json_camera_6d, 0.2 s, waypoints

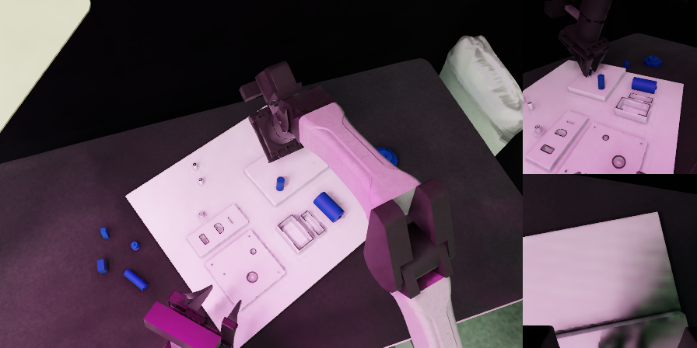R 38 -40 839, -20 7 98, 89 -41 21, 33. L -62 202 632, 43 -64 63, 89 40 -21, 50. Camera 757, 0 -47 -88
{"right": {"position": [0.038, -0.040, 0.839], "rotation": [-0.414, -0.910, -0.018, 0.888, -0.408, 0.211], "gripper": 0.033}, "left": {"position": [-0.062, 0.202, 0.632], "rotation": [0.120, -0.653, -0.747, 0.893, 0.400, -0.206], "gripper": 0.050}}

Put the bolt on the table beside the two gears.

{"right": {"position": [0.038, -0.040, 0.839], "rotation": [-0.415, -0.910, -0.016, 0.888, -0.409, 0.211], "gripper": 0.033}, "left": {"position": [-0.062, 0.201, 0.628], "rotation": [0.115, -0.652, -0.749, 0.894, 0.397, -0.208], "gripper": 0.050}}
